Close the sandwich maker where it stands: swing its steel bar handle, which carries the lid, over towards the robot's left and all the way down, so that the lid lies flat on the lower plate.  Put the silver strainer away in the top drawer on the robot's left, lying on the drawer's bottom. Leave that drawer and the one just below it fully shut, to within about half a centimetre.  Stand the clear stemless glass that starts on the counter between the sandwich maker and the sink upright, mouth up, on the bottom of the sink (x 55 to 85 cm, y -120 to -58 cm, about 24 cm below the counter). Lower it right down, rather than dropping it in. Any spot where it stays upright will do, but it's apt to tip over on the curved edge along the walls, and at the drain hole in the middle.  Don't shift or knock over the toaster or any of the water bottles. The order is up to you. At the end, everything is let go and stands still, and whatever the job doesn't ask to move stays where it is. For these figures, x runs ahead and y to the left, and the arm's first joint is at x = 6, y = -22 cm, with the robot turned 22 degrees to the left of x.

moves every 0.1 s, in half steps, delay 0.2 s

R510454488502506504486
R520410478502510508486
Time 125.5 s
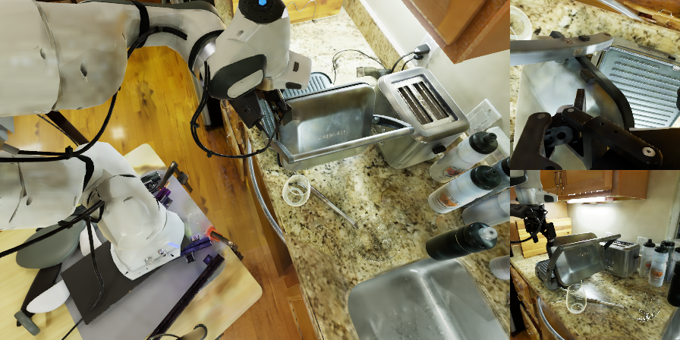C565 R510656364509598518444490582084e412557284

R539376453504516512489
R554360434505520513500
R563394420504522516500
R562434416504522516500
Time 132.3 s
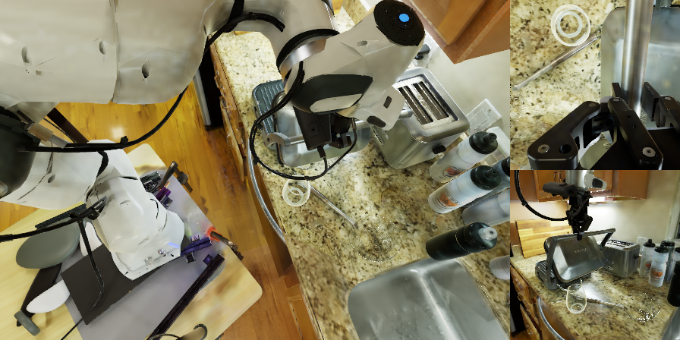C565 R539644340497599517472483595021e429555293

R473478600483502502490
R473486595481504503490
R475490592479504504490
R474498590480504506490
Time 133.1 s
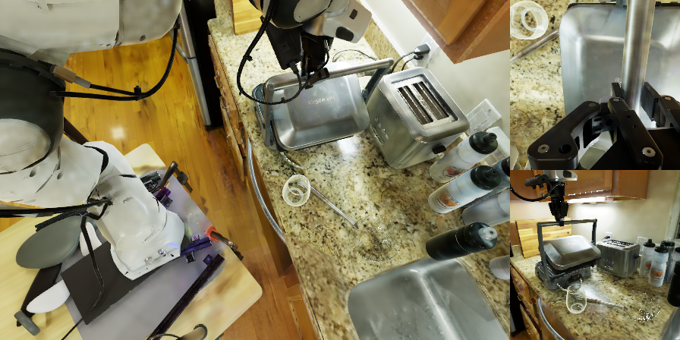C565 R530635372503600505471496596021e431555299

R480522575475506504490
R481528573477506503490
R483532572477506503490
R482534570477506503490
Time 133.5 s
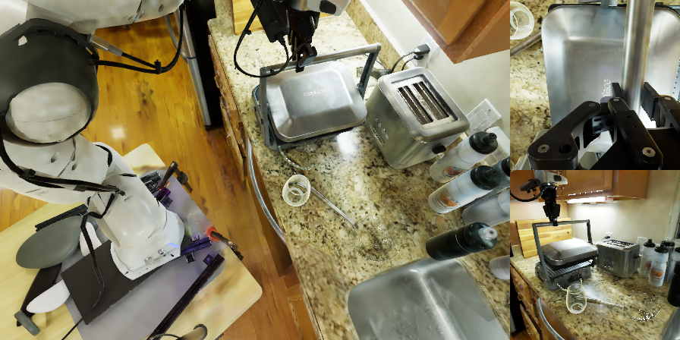C565 R526637386505600497471504596021e436555306

R485540566474506502490
R487544565474506502490
R487546563474506502490
R488550560474506502490
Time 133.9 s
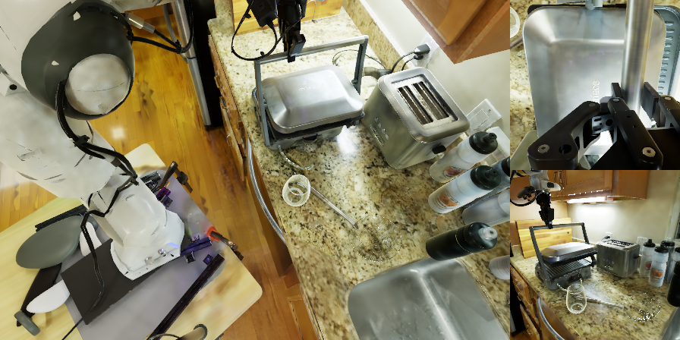C565 R522643400507599490471511595021e441558315

R491552556473506500490
R492554554473508500490
R493558551474508498490
R493562548474508498490
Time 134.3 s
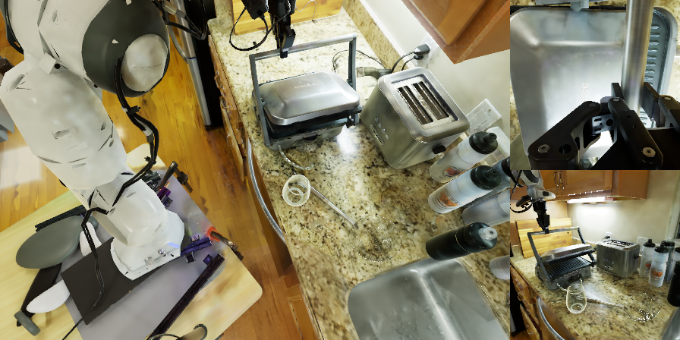C565 R518651412508598482471519594020e448562325

R497550538477506499490
R499552532479506499490
R499550530479506499490
R503532519482506500490
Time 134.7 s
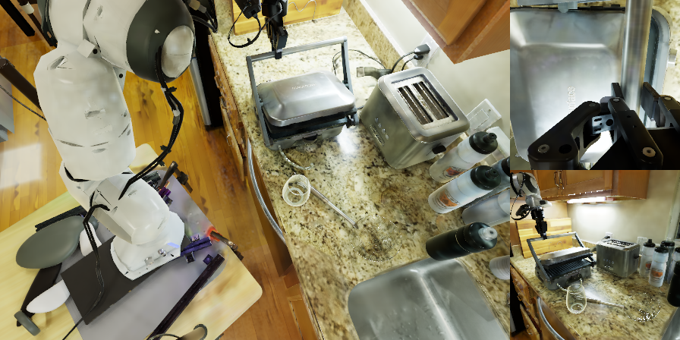C565 R516661420510596475472527592020e452568335

R505530513483506498490
R506526511484506499490
R507516505486506498490
R509514504487506497490
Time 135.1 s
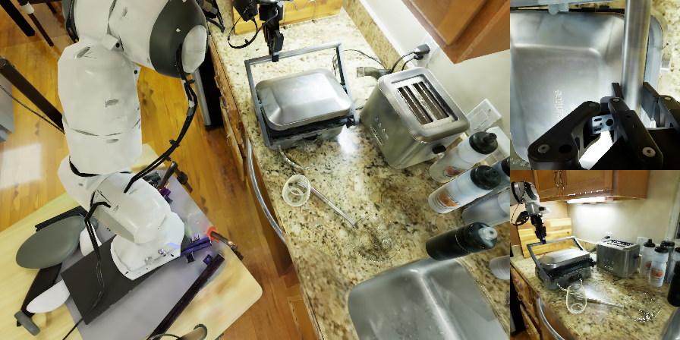C565 R514669425510595470473532591020e455573342

R508512503487504497490
R510510502487504497490
R511504499489504497490
R511502499489504497490
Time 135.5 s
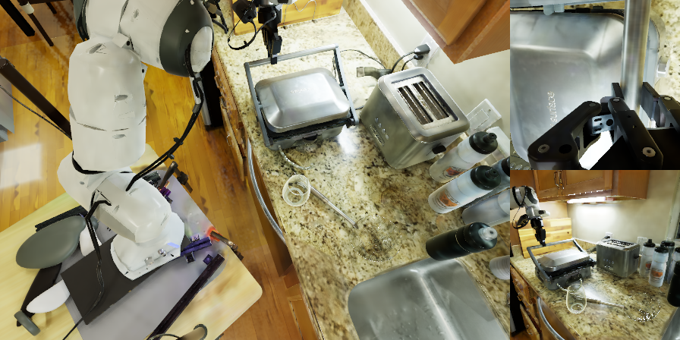C565 R514673427510594467473534590020e457576345

R509504500489504497490
R508510503489504497490
R509516504489504497490
R508518507489504497490
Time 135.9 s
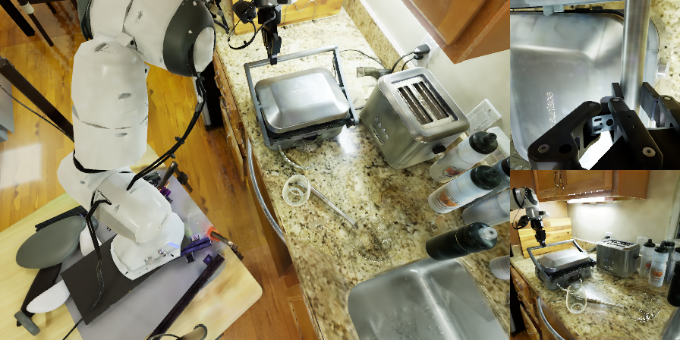C565 R514674428510593465473536589020e457578347

R508518507491504496490
R508518507491504496490
R508518507494502497490
R508518507494502497490
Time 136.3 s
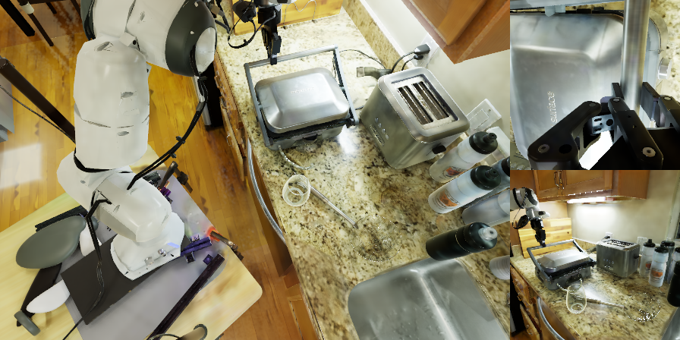C565 R514674428510593464474538589020e457579348

R508518507494502497490
R508518507494502497490
R508518507494502497490
R508518507
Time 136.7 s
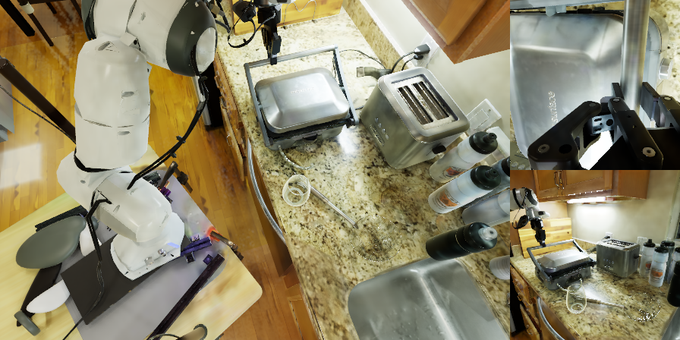C565 R514674427510592463474538589020e457579348

R508518507
R508518507
R508518507
R508518507
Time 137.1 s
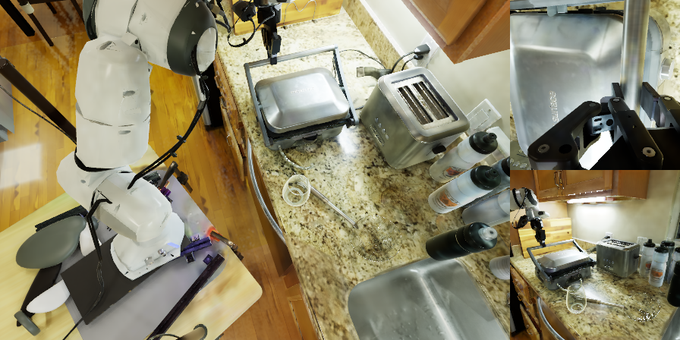C565 R514674427510592462474540588020e457580349

R508518507
R508518507499502498514
R508518507499502498514
R508518507499502498514
R511516503499504498507
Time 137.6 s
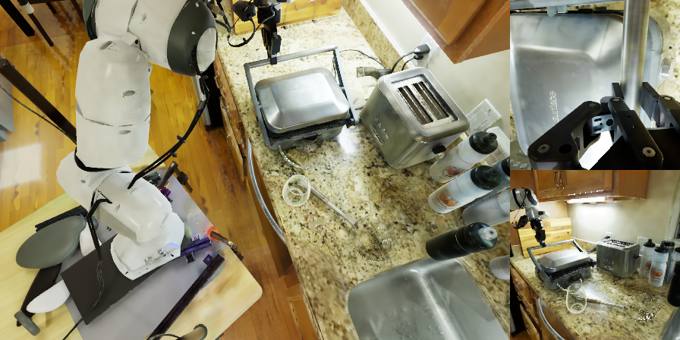C565 R513674428510592462474540588024e457580349

R517512498
R517510498
R514508497
R512506498
